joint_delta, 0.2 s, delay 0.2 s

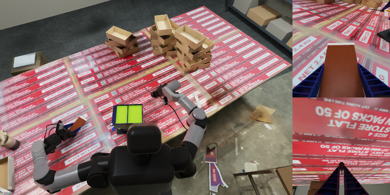R joints -81 -51 55 -69 93 -59 -93, 597 -109 65, 40 37 -84, -61 79 6, 11. L joints 25 80 10 -72 -11 -61 7, 362 480 55, 75 -57 -35, -56 -82 13, 72. Camera -200 -37 1220, 55 -1 -83, -6 -100 -3

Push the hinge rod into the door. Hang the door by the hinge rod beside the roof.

R451489484458486452672489 L468520458530532425408460
